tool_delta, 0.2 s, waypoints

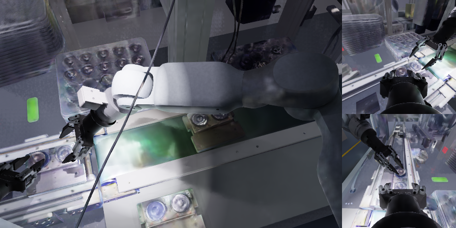R -295 720 327, -72 67 -21, -28 -1 96, 77. L -365 722 297, 18 62 76, 97 -1 -23, 43. Camera 778, 0 85 52, 100 0 0

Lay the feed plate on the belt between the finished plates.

R500499507500500500501 L500500500500500500493
